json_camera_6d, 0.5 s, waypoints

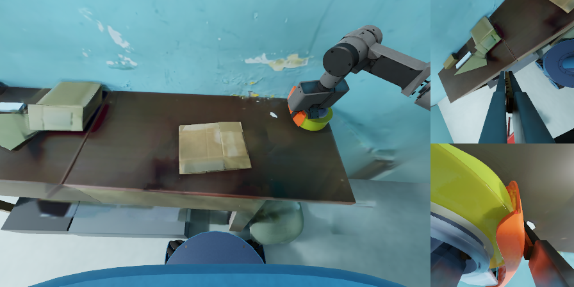R 297 -104 655, -3 36 93, -99 11 -8, 38. L -488 -14 195, -2 9 100, 77 64 -4, 0. Base. Head 0 57. Camera 545, 0 -54 -84
{"right": {"position": [0.297, -0.104, 0.655], "rotation": [0.135, 0.924, -0.357, -0.990, 0.114, -0.078], "gripper": 0.038}, "left": {"position": [-0.488, -0.014, 0.195], "rotation": [0.639, -0.765, 0.084, 0.769, 0.638, -0.040], "gripper": 0.000}, "base": [0.000, 0.000, 0.000], "head": [-0.001, 0.999]}

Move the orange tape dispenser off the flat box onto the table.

{"right": {"position": [0.297, -0.101, 0.660], "rotation": [0.136, 0.924, -0.358, -0.990, 0.115, -0.079], "gripper": 0.000}, "left": {"position": [-0.489, -0.014, 0.195], "rotation": [0.637, -0.766, 0.085, 0.770, 0.636, -0.042], "gripper": 0.000}, "base": [0.000, 0.000, 0.002], "head": [0.000, 0.998]}
